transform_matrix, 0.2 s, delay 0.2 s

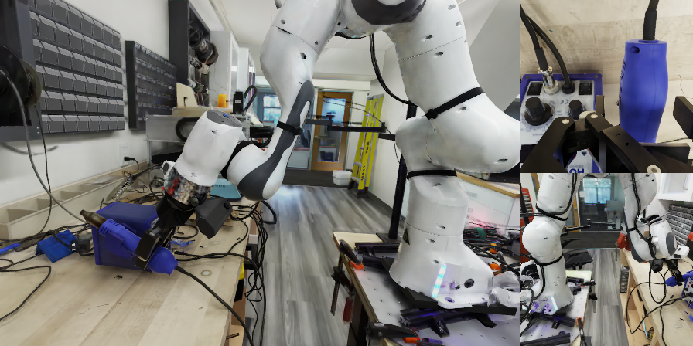R 623 65 74, 46 -5 -88, 11 99 -1, 68. Camera 374 566 377, 4 -98 -20, -100 -5 5
matrix: -0.880 0.105 0.463 0.623 0.091 0.994 -0.054 0.065 -0.466 -0.006 -0.885 0.074; gripper: 0.068

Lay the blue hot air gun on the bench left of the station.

matrix: -0.880 0.104 0.464 0.623 0.090 0.995 -0.052 0.065 -0.467 -0.004 -0.884 0.074; gripper: 0.023
